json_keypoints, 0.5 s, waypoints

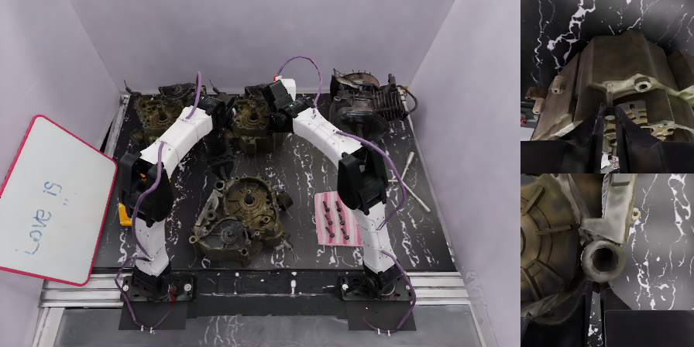R 492 -43 124, 67 1 -74, 0 -100 -1, 9. L 297 127 138, -3 -1 -100, 33 -94 0, 9. Camera -183 18 949, 51 0 -86, 0 -100 0
{"right": {"points": [410.9, -44.6, 212.3, 491.8, -28.9, 123.8, 491.9, -58.1, 123.6]}, "left": {"points": [301.1, 128.5, 257.5, 301.9, 113.5, 137.6, 292.4, 140.9, 137.6]}}

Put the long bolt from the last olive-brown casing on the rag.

{"right": {"points": [411.3, -58.9, 212.0, 489.1, -33.2, 123.7, 492.9, -52.8, 123.7]}, "left": {"points": [301.1, 128.5, 257.2, 300.4, 117.8, 137.3, 293.9, 136.7, 137.3]}}
